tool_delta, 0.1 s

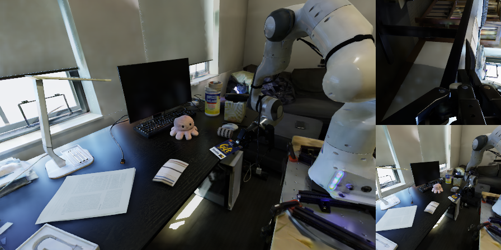R 214 484 735, -80 27 -53, -23 -96 -15, 5. Camera 502, -2 43 90, 100 5 0

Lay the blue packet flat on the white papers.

R502514494505501500495
